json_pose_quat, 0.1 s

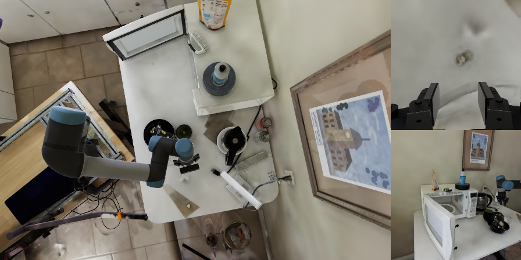R 568 -182 169, -6 -29 -95, -100 -4 7, 35. Camera 629 -106 1525, 1 6 -100, 97 -22 0
{"arm": {"position": [0.568, -0.182, 0.169], "rotation": [0.127, 0.715, -0.683, 0.081], "gripper": 0.035}}

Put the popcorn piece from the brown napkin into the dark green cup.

{"arm": {"position": [0.562, -0.256, 0.162], "rotation": [0.187, 0.644, -0.732, 0.123]}}
